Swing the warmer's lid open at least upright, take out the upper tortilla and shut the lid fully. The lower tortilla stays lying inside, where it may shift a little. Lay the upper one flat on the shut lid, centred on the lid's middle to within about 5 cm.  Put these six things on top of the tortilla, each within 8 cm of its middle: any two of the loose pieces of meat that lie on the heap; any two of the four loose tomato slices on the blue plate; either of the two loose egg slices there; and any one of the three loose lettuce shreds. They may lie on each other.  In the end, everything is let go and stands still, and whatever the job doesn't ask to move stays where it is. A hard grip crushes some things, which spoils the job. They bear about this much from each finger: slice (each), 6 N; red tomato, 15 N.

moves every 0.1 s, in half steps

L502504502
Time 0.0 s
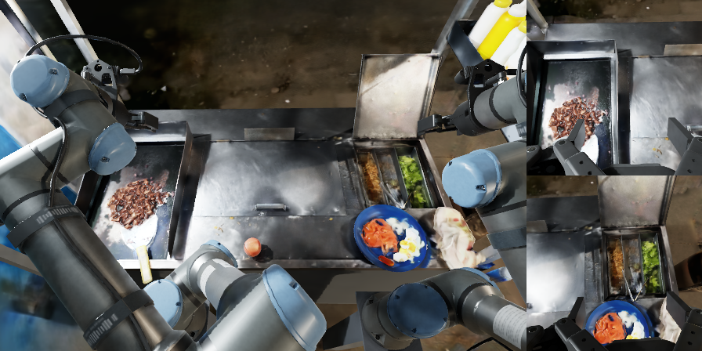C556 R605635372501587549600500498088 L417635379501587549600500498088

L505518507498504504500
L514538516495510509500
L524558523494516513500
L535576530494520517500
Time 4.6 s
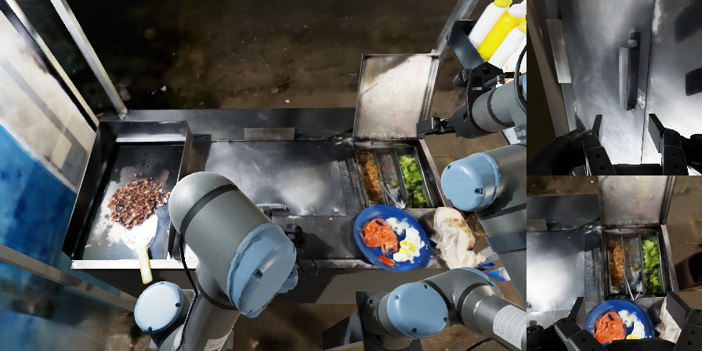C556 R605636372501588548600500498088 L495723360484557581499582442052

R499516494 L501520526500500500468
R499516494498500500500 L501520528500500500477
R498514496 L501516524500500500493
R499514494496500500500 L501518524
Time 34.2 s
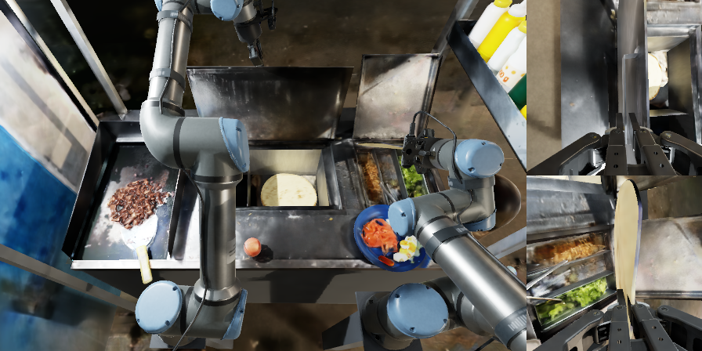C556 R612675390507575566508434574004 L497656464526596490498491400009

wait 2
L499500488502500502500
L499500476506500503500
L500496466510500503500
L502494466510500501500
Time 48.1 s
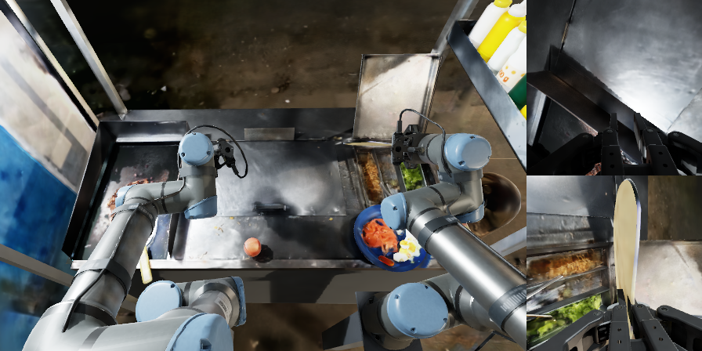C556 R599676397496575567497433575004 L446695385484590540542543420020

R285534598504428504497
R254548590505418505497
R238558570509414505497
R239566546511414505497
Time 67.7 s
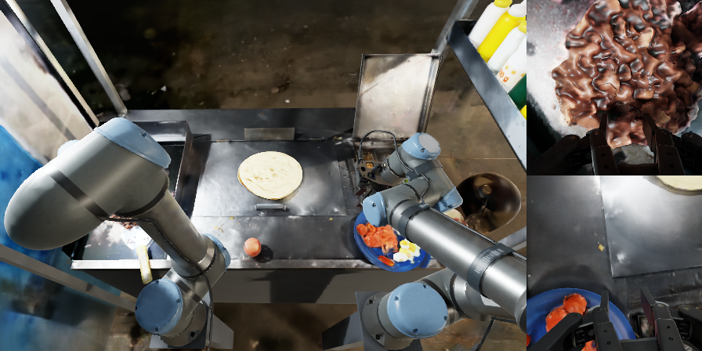C556 R578714364474596507512496599038 L363732376500600500589500454040

R566528381498546518500
R545526411499536512500
R525518444499522508500
R511506477500510504500
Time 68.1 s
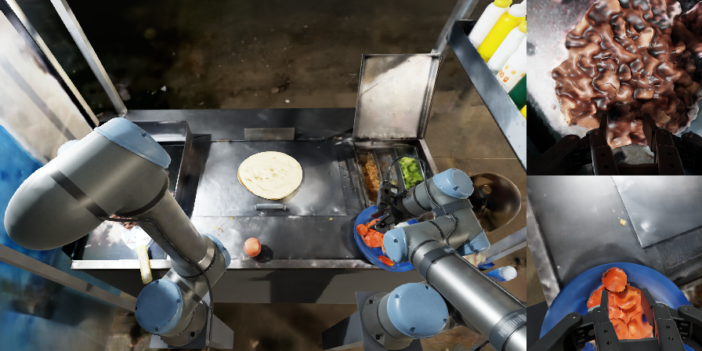C556 R585718348468594511533500595038 L363732376500600500589500454040

R502500496
hold
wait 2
R496504500504490496500
R494510499509480493500
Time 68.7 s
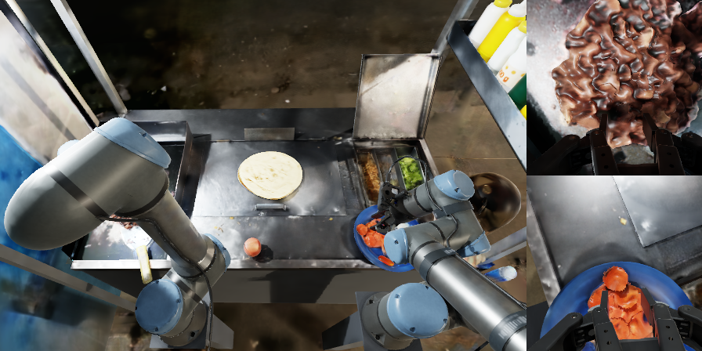C556 R585719348469594512530498595038 L363732376500600500589500454040

R492512497511476491500
R494512497509478491500
R494510497509480491500
R494510497507480491500
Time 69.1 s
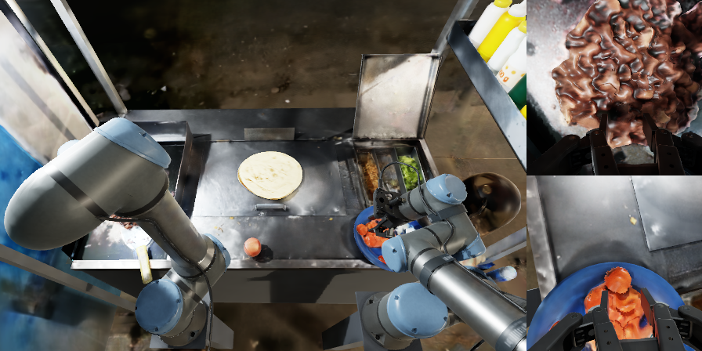C556 R584721348472595513518492598038 L363732376500600500589500454040

R494508499507482493500
R494508499505484495506
R496508498507486495506
R496508498505486495506
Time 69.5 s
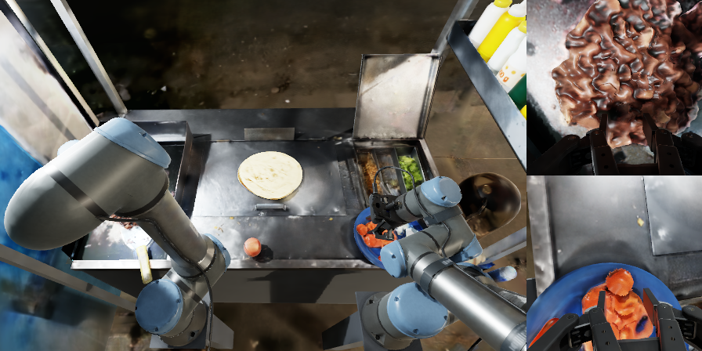C556 R583722347475596514506487599044 L363732376500600500589500454040

R496506498504488496500
R496506500504488496500
R498504500504490496500
R498504500504492496500
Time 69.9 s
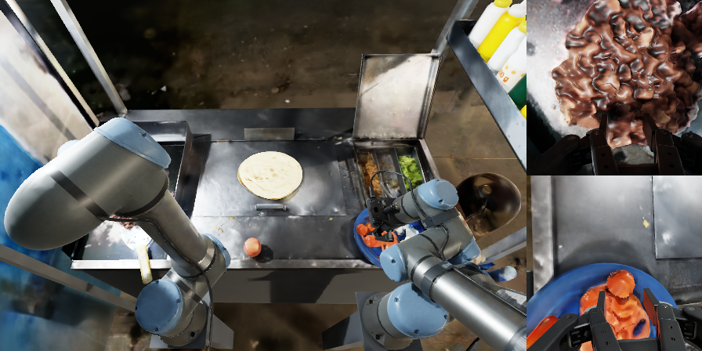C556 R583723347476596515499484599044 L363732376500600500589500454040

R498504500502494498500
R496504498502492498500
R498504500502490496500
R498504498504490496500
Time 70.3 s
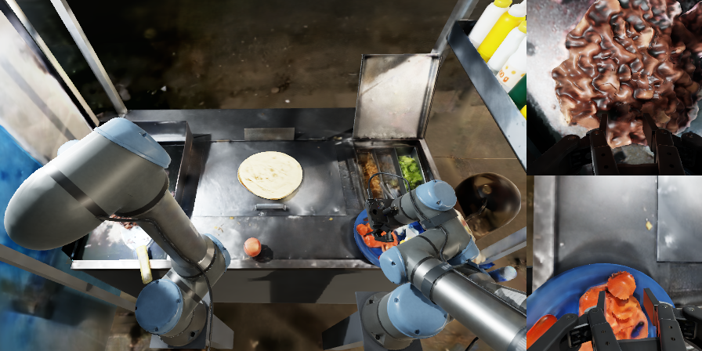C556 R582724347477596516494483598044 L363732376500600500589500454040

R498506498504492496500
R496504498504492496500
R496504500502490496500
R498504500502490496500
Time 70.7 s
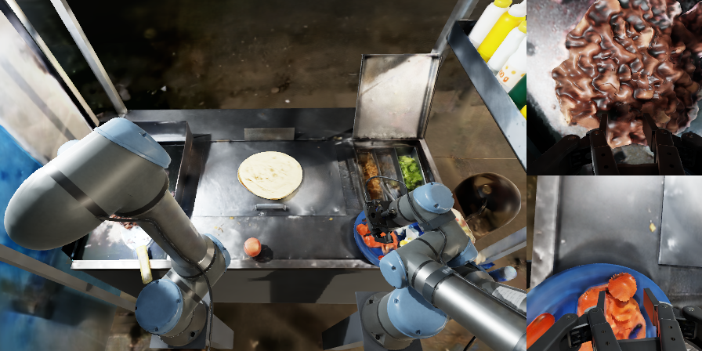C556 R582725347478596517489480597044 L363732376500600500589500454040

R498506500502492496500
hold
hold
hold
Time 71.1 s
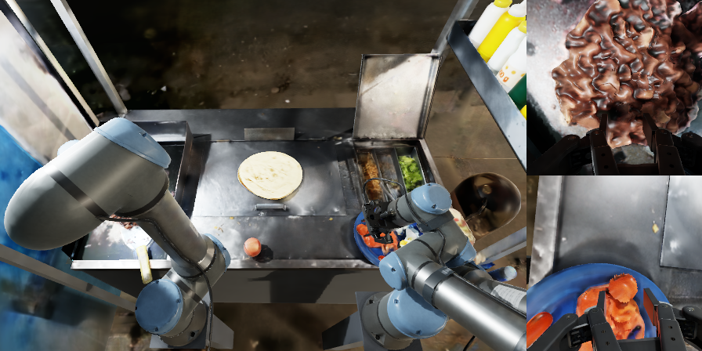C556 R581725347479596517485480597044 L363732376500600500589500454040

hold
R498506502497496508500
R498512504493494511500
R498518504490492513500
R495514505493492511500
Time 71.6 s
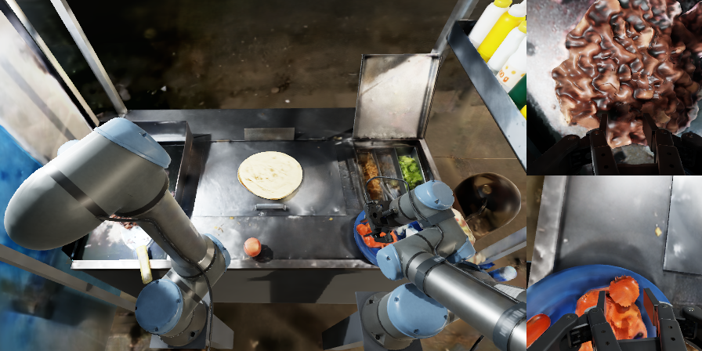C556 R581727347474596513483482597044 L363732376500600500589500454040

R496514504495496507500
R496512504
R496510504
R498510502
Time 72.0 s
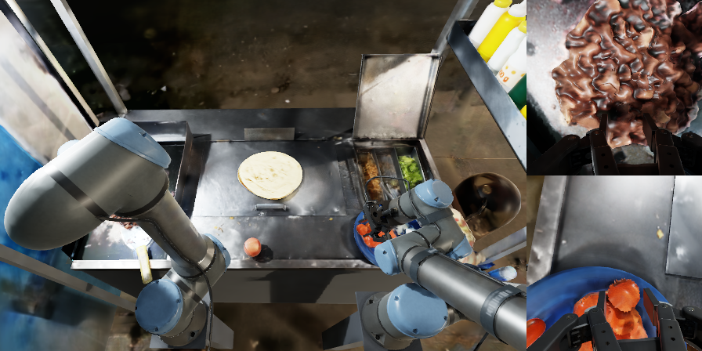C556 R580730348470595510482484597044 L363732376500600500589500454040

R498508502
R498508500
R498508500
R498508500
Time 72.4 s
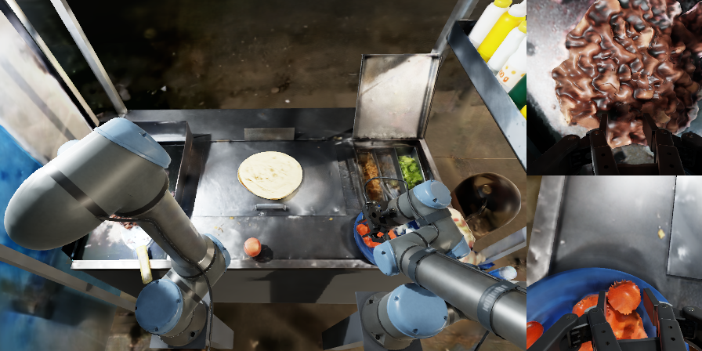C556 R580731348470595510482484597044 L363732376500600500589500454040

R498508500
R498506500
R498506500
R498506502
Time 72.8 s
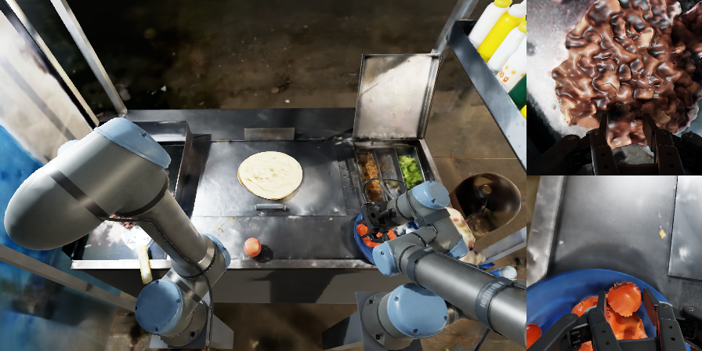C556 R580732348470595510482484597044 L363732376500600500589500454040

R500504500
hold
R500500498500498500493
R500502498500498500493
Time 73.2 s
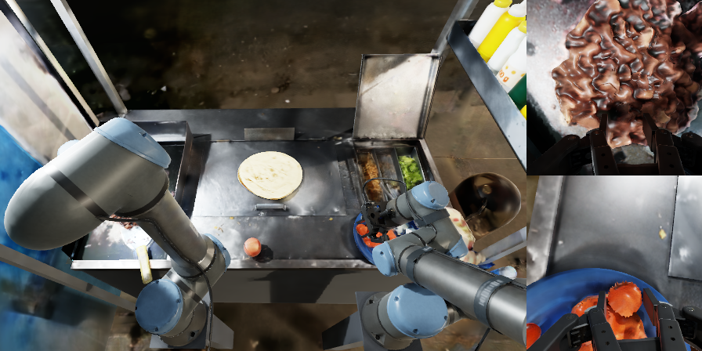C556 R579732348470595511482484597044 L363732376500600500589500454040

R500502500500500500493
hold
hold
hold
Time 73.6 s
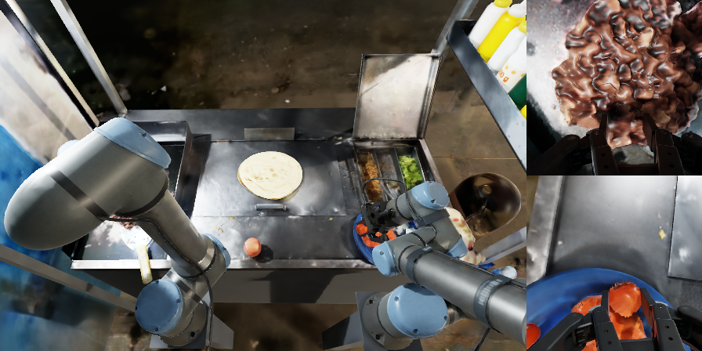C556 R579732348470595511482483597037 L363732376500600500589500454040

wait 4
R502496498
R504494498
R504490498
R502488500
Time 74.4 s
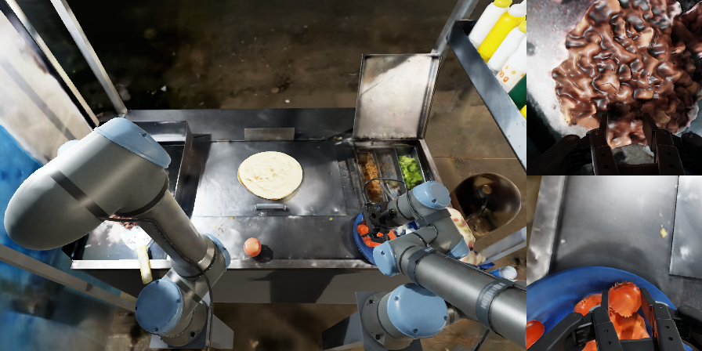C556 R580731348470595510482484597037 L363732376500600500589500454040

R500490502
R500494502
R500498504
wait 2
R498496502
hold
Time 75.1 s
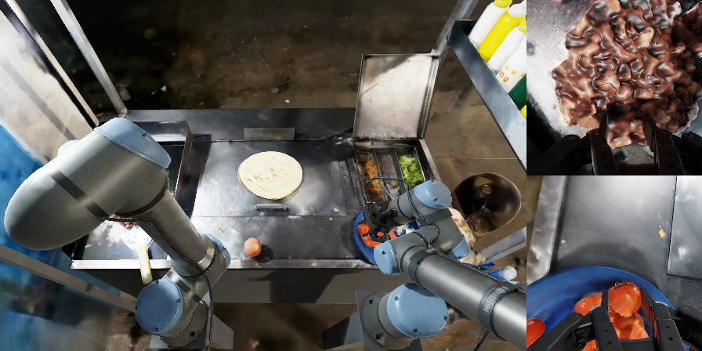C556 R580731348470595510482484597037 L363732376500600500589500454040

hold
hold
hold
R504490498
R508478499
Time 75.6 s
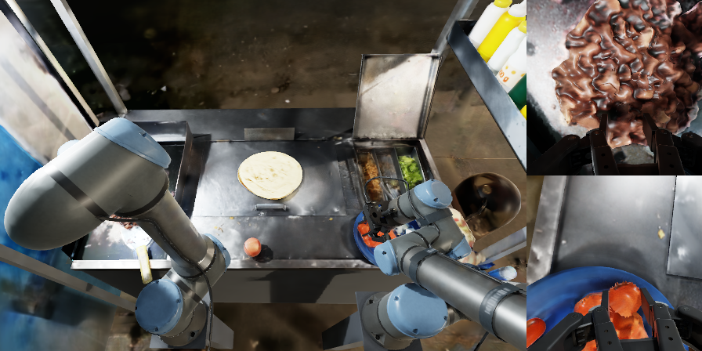C556 R580729348470595510482484597037 L363732376500600500589500454040

R510468497
R510468497
R506480497
R504492498
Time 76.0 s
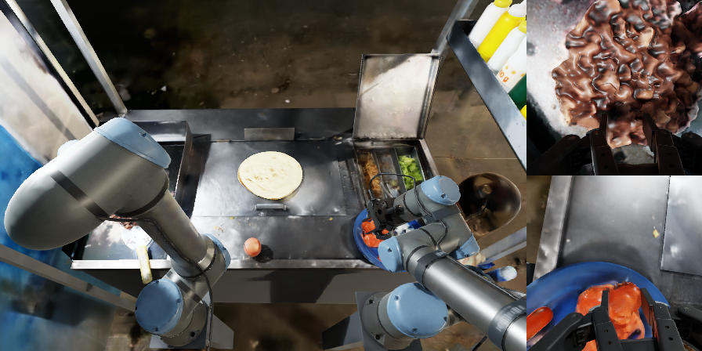C556 R582725347470595511482484597037 L363732376500600500589500454040

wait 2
R497496508
R486486531498500498500
R468474567495500493500
R446466600491500489500
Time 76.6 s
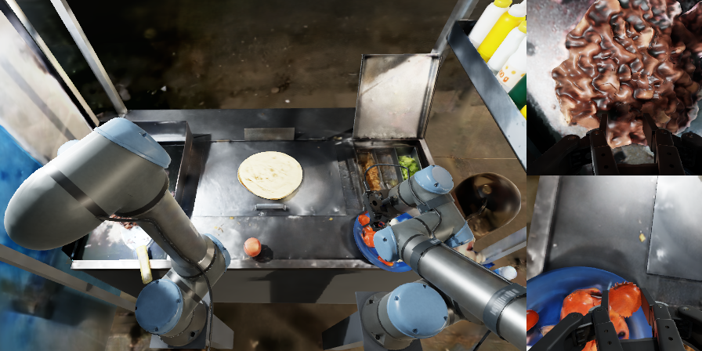C556 R578722355473596509482486597037 L363732376500600500589500454040

R425466628489500487500
R402470646490502485500
R379482657492502483500
R359496659492502481500
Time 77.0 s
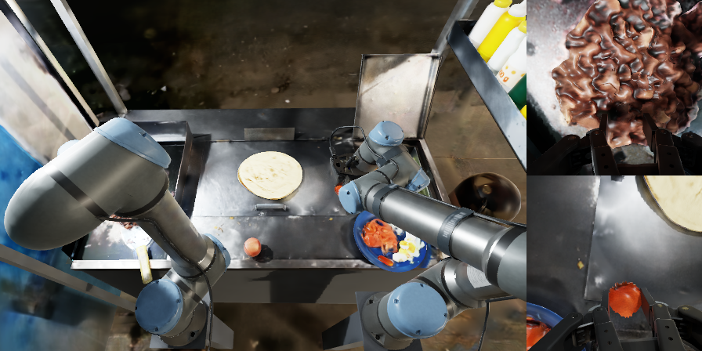C556 R559716382482598503482493598037 L363732376500600500589500454040

R345514655492500481500
R339530640494500481500
R337544620496500481500
R348552597498500484500
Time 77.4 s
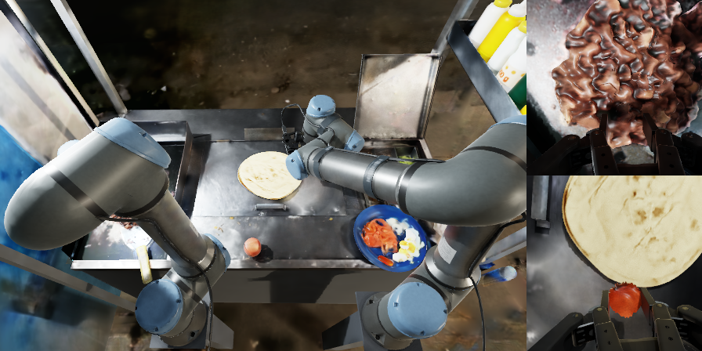C556 R530722407494600500481499598037 L363732376500600500589500454040

R366552575498500486500
R399544553499500490500
R436530529501500492500
R475516511
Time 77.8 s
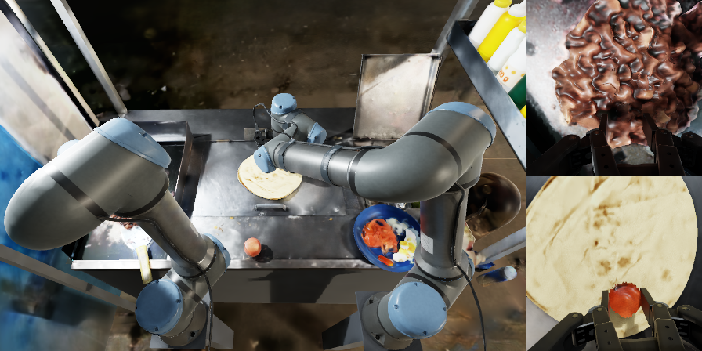C556 R513729416500600500481500598037 L363732376500600500589500454040

R494506501
hold
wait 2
R500512500 L502512500500496500491
R500522500 L504524498500494500491
